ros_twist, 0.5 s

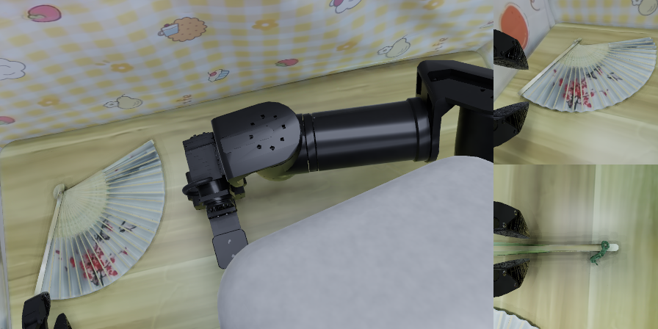R 282 86 31, 0 0 -100, -11 99 0, 27. L 143 378 89, 59 18 -79, -75 -23 -61, 44. Camera 137 63 889, 23 -4 -97, -17 -99 0

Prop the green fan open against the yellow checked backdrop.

right_twist: {linear: {x: 0.000, y: 0.002, z: 0.002}, angular: {x: 0.00, y: 0.00, z: 0.01}}
right_gripper: {position: 0.000}
left_twist: {linear: {x: 0.000, y: 0.000, z: 0.000}, angular: {x: 0.00, y: 0.00, z: 0.00}}
left_gripper: {position: 0.045}
